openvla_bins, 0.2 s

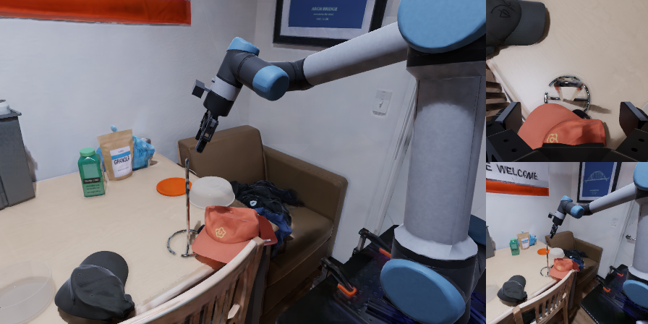R -127 -53 822, -46 83 32, -13 -42 90, 85. Camera 666, 7 -91 -42

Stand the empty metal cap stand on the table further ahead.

127 129 128 128 128 128 249
